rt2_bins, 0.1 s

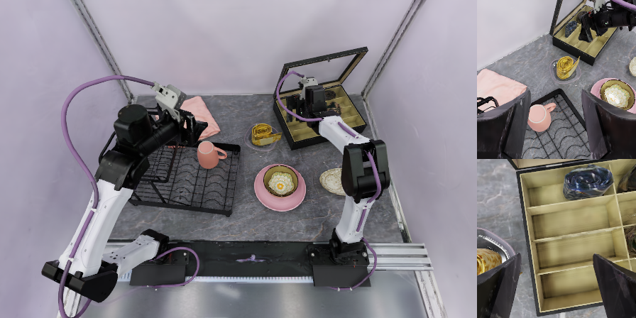R 527 -211 138, 81 9 -58, 12 -99 1, 84. L 288 146 404, 78 -60 -19, -61 -79 0, 57. Camera -161 11 969, 50 2 -87, 1 -100 -2

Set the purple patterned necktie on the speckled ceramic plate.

0 131 119 127 127 128 130 1 128 128 128 128 128 128 83
